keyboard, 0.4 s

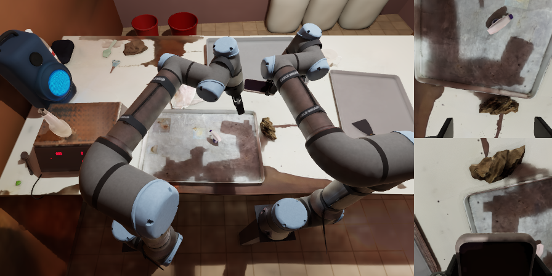R 287 770 709, -25 97 5, -21 -1 -98, 77. L 132 725 569, 25 97 5, -17 0 98, 87. Camera 1069, 0 87 49, 100 0 0

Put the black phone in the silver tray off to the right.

R> d103 f30 w68 e17 x41
